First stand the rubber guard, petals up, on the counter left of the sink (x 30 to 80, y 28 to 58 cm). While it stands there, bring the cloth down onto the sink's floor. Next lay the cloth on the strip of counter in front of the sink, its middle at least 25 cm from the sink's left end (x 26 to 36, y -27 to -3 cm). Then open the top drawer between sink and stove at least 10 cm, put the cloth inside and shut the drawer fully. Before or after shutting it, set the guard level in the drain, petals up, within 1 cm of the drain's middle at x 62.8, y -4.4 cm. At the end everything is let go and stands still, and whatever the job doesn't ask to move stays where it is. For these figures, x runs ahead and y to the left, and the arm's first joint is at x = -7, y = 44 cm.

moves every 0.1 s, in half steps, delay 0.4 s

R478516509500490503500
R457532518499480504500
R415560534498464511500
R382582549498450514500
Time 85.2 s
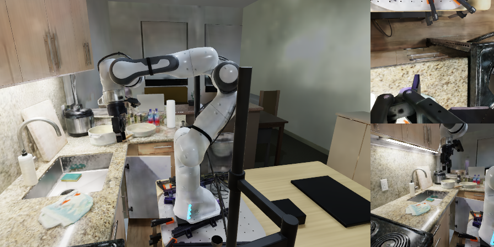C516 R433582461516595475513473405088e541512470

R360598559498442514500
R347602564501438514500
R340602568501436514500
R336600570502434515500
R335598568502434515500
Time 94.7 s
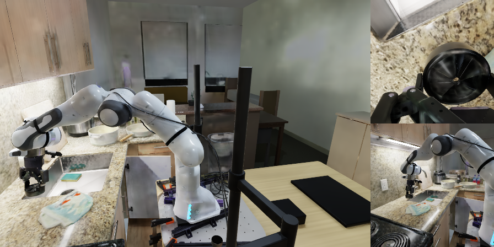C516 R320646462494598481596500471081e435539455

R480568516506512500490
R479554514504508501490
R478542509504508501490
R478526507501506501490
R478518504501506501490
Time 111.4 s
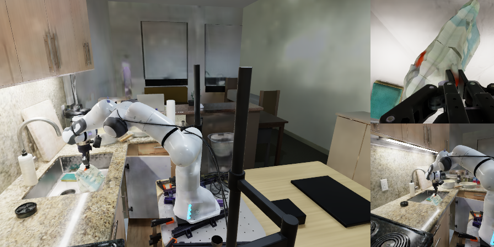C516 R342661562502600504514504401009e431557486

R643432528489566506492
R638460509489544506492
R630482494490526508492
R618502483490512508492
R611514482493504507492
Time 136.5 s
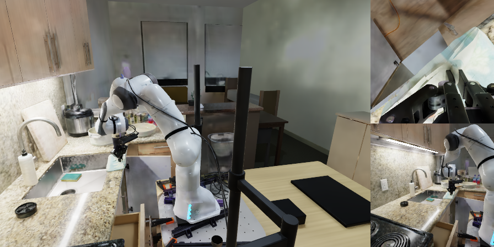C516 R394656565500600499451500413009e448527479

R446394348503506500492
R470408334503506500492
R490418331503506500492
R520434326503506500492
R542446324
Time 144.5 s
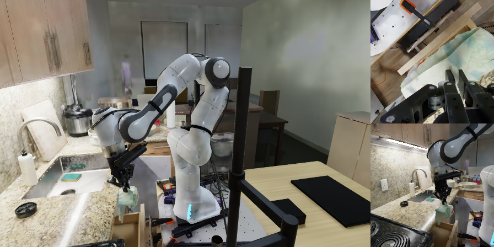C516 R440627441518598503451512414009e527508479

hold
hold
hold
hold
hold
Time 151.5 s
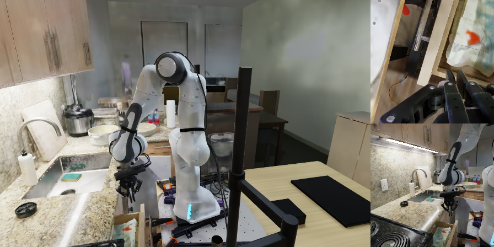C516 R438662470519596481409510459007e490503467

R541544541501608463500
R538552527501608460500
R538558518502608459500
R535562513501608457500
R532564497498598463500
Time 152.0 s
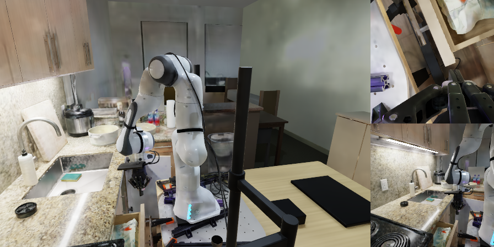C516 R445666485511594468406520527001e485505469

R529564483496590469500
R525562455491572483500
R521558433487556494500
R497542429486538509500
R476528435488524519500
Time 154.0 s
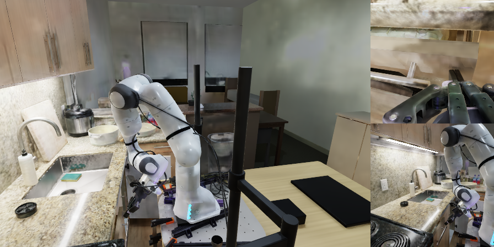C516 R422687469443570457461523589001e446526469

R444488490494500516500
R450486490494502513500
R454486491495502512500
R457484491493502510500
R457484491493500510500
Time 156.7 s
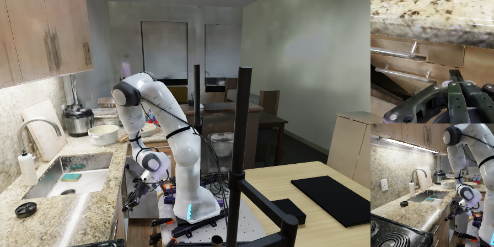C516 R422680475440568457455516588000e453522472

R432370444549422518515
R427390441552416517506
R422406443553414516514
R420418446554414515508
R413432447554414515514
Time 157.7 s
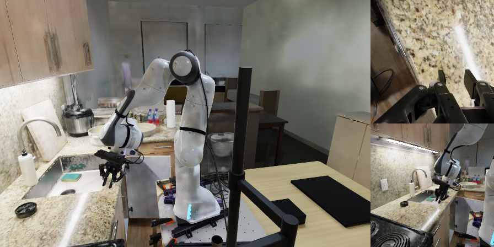C516 R404642470468592479406471515032e501502463

R327540458556410513518
R320552457556408513510
R315556453556408513519
R312554450556406516510
R319548452553412516517
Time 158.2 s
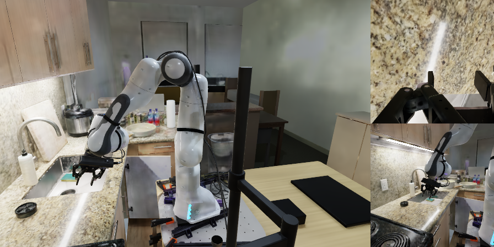C516 R380636462464593493420465452056e489504459

R327542455552416515508
R358532465543432512510
R386522474536446511500
R424512485524466509500
R456502492514480505500
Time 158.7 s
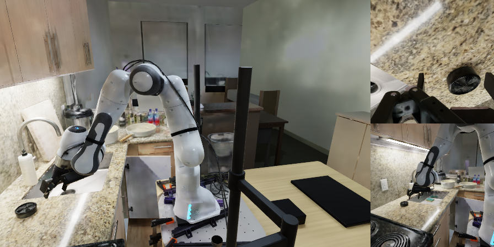C516 R350643454456590501464484408081e462513455

R477496495509488502500
R488490495506492503500
R493488496506496503500
R496490496
R497492497
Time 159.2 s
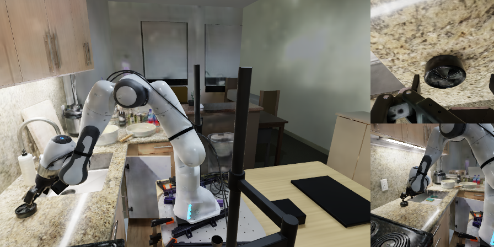C516 R333648450451587503490498401088e450522451

R500494494
R501496496
hold
hold
hold
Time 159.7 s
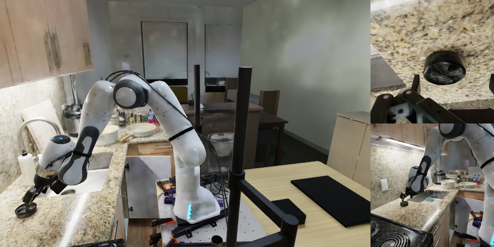C516 R332647450450587504493501400088e450523450

hold
hold
hold
hold
R500524503
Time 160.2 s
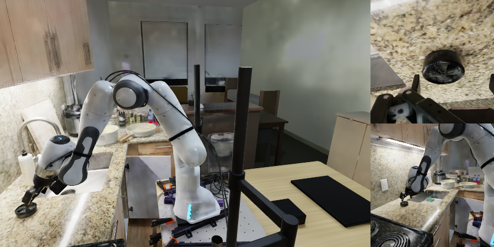C516 R332647450450587505492501400088e449523449

R497548506
R492574509
R484594512
R464582513
R444562514
R427538512
R420522508
R425516505
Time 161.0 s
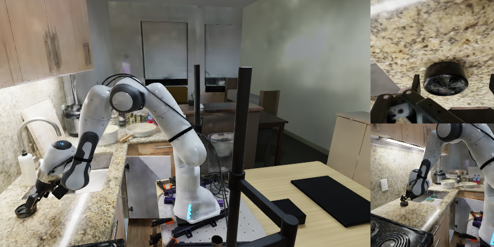C516 R333655451451587505492501400088e446526449

R431516505
R451516504
R468516503
R483516501
R492516500498498496500
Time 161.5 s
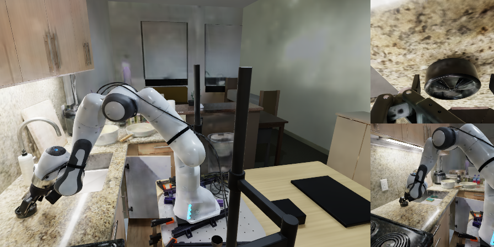C516 R322659452449586505492501400088e439534450

R494512500
R496508502
R499504501500498497460
R500500500500500497460
R501498499500500500460
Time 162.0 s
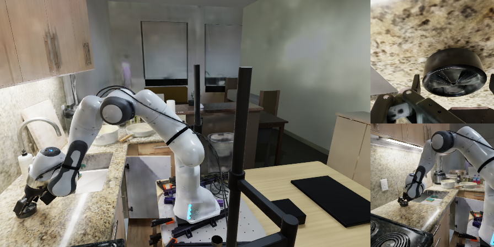C516 R317661453450586504492500400088e436537451

R503498500500500500460
R504498498500500500460
R504498498500500500460
R504498498
R503498500
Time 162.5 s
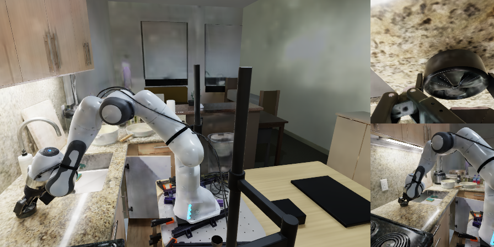C516 R317662453451587504492500400081e436538452

R503498500
R503498500
R503498500
R503498500
R503498500
R503498500
R503498500
R503498500
R503498500
R503498500
R503498500
R503498500
R503498500
R503498500
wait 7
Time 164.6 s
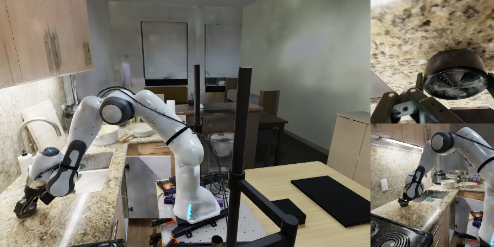C516 R317662453451587504492500400081e436538452

hold
R502472507
R503444514
R508426551500504500490
R515420587501506499490
R522446636500512497490
R527474666500516497490
R528502680498518496490
R525518680498518496490
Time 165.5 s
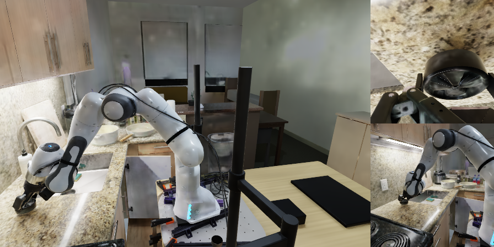C516 R317655455449586504491500400081e438535454

R512540671497518497490
R497558663497518497490
R478592648497516500490
R458620638497516500490
R442642629497514503490
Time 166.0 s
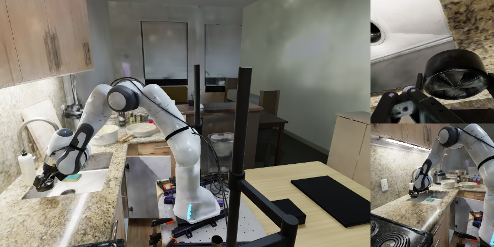C516 R321650488451586512479501402081e441531466

R431654626499514504490
R421654628499514507490
R415652634499512507490
R410640634499510507490
R408632633499508507490
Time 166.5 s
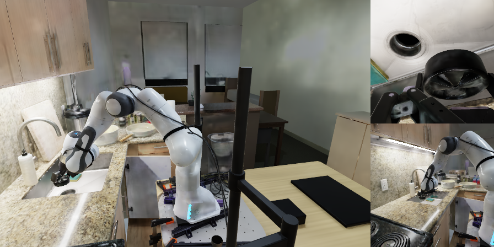C516 R323667518456588517466502406081e436544479

R419606610497506506490
R429584587497504506490
R447556555497504506490
R459534533497502506490
R473522518
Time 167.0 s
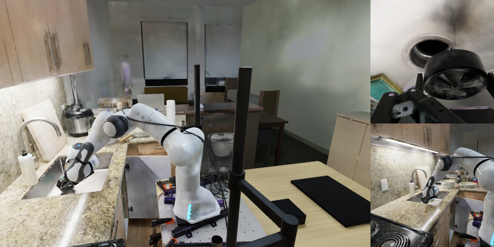C516 R315687537457588521460502408081e429567488

R481516512
R488514513
R492514515
R492510515
R491502513
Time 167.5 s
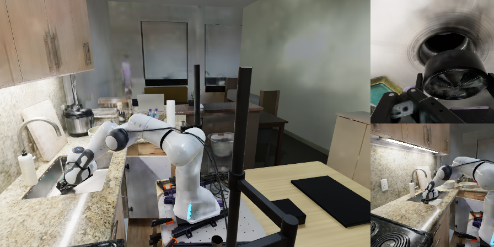C516 R309694545455587521459501409081e428584491

R489494509
R490490502
R491490498
R497494494
R501498496
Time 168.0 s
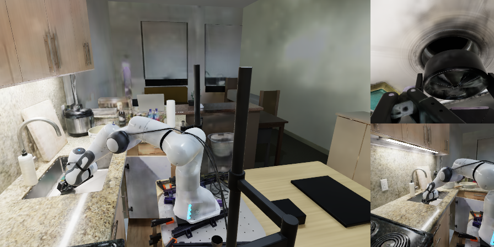C516 R308697546455587520459500409081e429588493

R504500498
R506502497
R506502497
R506502497
R504502498
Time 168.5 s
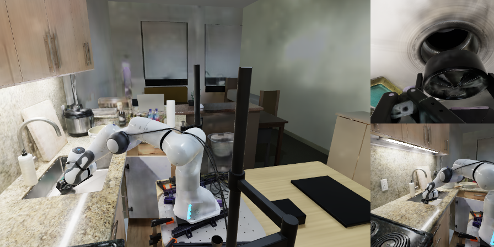C516 R307696546454587520459499409081e429589493

R504500498
R506500500
R504498501
R503498503
R501496501
R501494501
R500494500
R500494500
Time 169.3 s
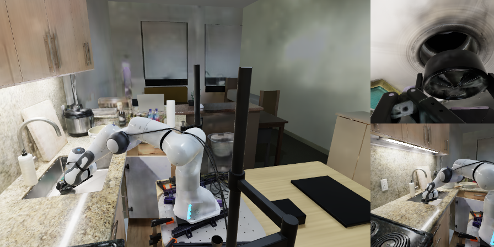C516 R307697546455587520459499409081e429588493

R500502500
R501508501
R501516501
R501520501
R500524503
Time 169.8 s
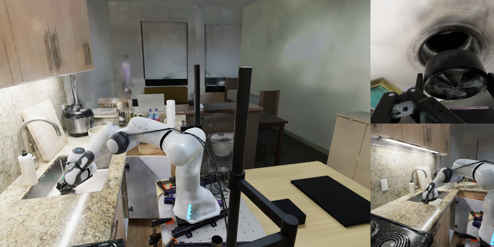C516 R307696546455587520459500409081e429588492

R497528503
R497532503
R493530505
R492530506
R488528508
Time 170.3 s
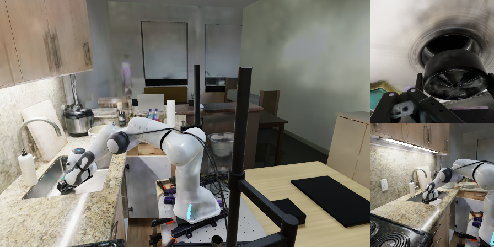C516 R308698546456587520459500409081e429589492

R485530508
R485530508
R485532508
R486528506
R486522506
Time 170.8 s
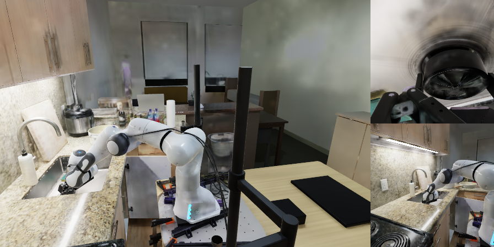C516 R309702546456588520459500409081e429591492

R486516506
R487514505
R489514506
R490512505
R490512505
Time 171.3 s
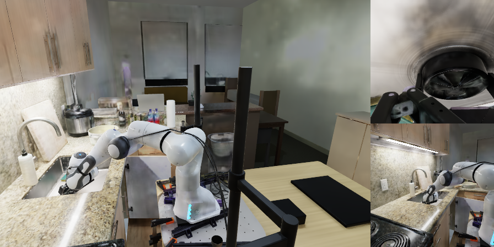C516 R309704546456587520459500409081e429595492

R492510503
R500500500
R500500500
hold
hold
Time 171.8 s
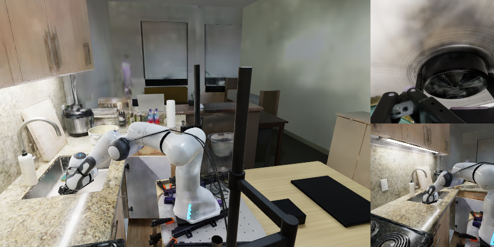C516 R308705546455587520459500409081e430597492

R499500501
R494500503
R493500505
R489498506
R489498506
R489500506
R492502506
R492506506
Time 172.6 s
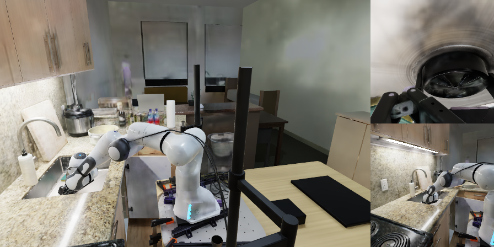C516 R308705546455587520459500409081e430597492

R492510506
R492514506
R493512505
R495510506
R496508504
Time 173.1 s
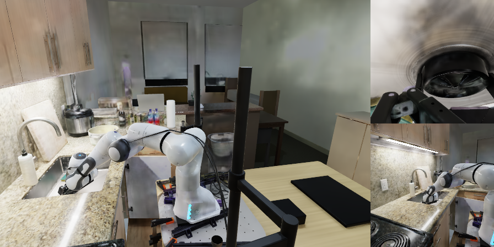C516 R308705547455587520459500409081e430598492

R497508503
R497506503
R497506503
R497506503
R497504503
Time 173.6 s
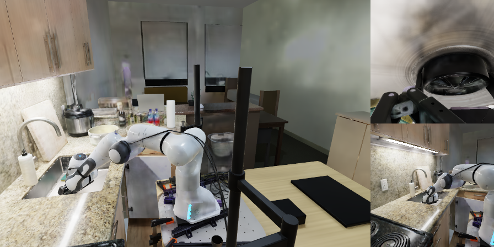C516 R307706547455587520459500409081e430601492

R500502503
R500502503
hold
hold
hold
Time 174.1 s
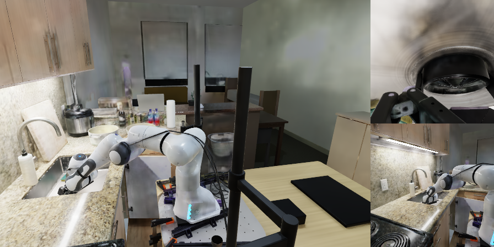C516 R307707547455587520459500409081e431602492

hold
R500496503
R499490501503500503490
R499484501505500507490
R496480502506500514490
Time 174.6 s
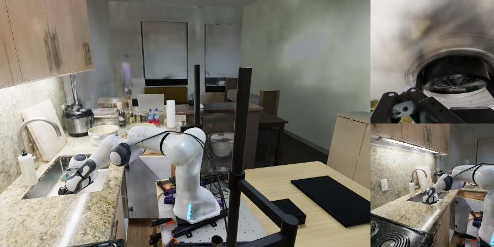C516 R307707547455587520459500409081e431603491

R496476502511500521490
R496474502511502524490
R496472502511502524490
R497472500506502517490
R497472500503502511490
R497474500502504507490
R497474500
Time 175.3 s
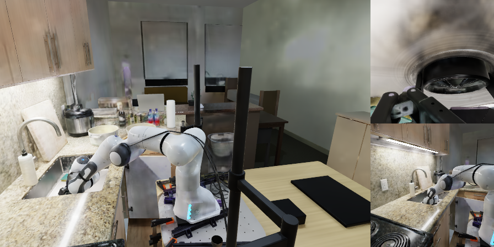C516 R306707547447582523460500408081e431603491

R497474500
R496474499
R500478497
R503488494
R504494496
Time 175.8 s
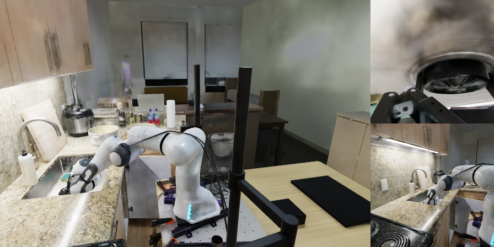C516 R306707548444579525460501408081e431603491

R507502495
R507508495
R506508497
R501506499
hold
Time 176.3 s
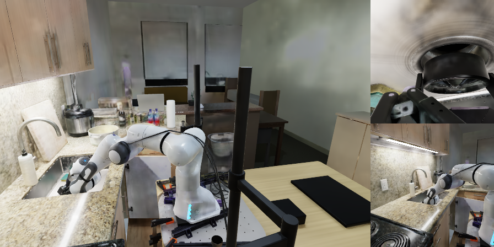C516 R305703548442577526458500409081e430600491

hold
R496500502
R496500502
R496500502
R496500502
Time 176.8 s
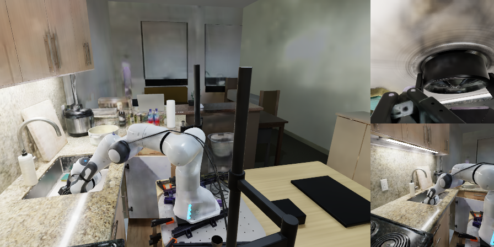C516 R306704547443578526458500409081e430599491

R496500502
R496500502
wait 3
R500504500
R500506500
R500510500
R499514501
R499516501
R499518501
R499516501
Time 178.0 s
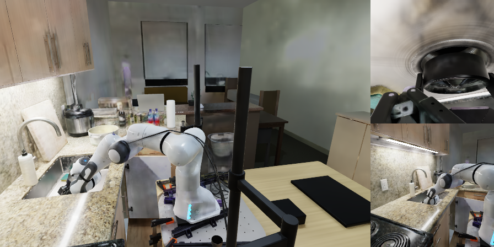C516 R306703547443578526458500409081e430599491

R497514503
R497512503
R497512503
R499508501
R499506501
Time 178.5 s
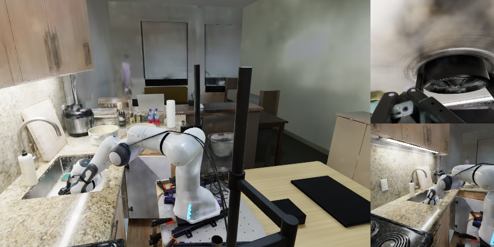C516 R306706547443578526458500409081e430602491

R500504503
R500504503
R501504501
R501504501
R503504503
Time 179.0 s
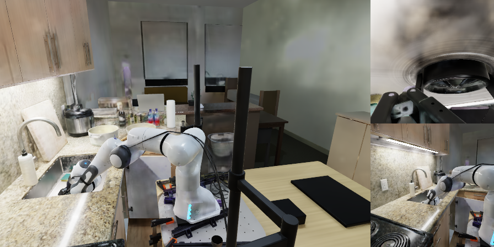C516 R306707547443577526458500409081e431605490

R503504503
R503504503500500497514
R503504503500500497507
R503504503499500499507
R503504503
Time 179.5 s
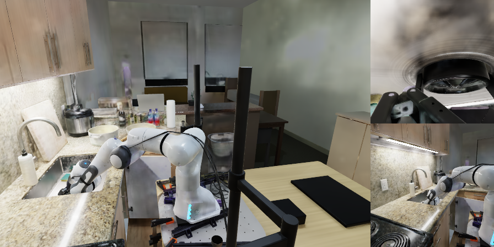C516 R305707547443578526458500409081e431605490

R501502501
hold
R504502501
R504502501
R504502501
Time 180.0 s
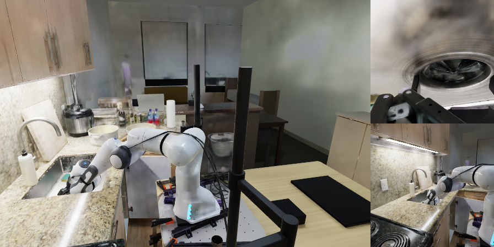C516 R305707547443578526458500409088e431605490

R504502501
R504502501
R508482500
R514460497
R532428489497500492500
R547396478494498483500
R570366461486498468500
R595348446480498454500
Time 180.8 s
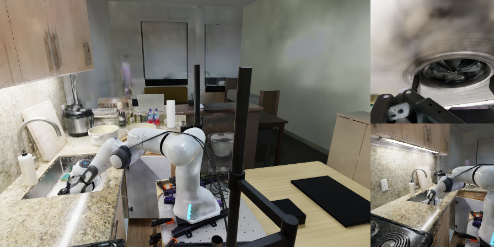C516 R305707547443578526458500409088e431604491

R603364440478500453500
R602382439480500457500
R585424448486500471500
R566460460491500483500
R550486472494500492500
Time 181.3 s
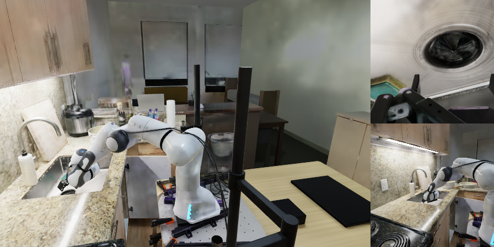C516 R310693547453585522458501409088e429583492

R536496479497500494500
R526492483
R518484486
R514482488
R512488490
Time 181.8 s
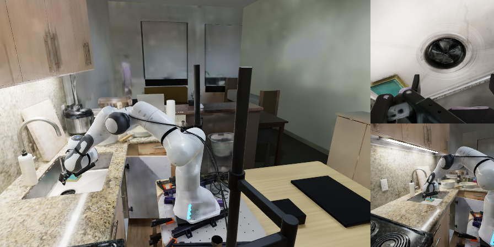C516 R319682542466592517459501409088e431563491

R511498491
R507504495
R501508499
R497506500
R494504503
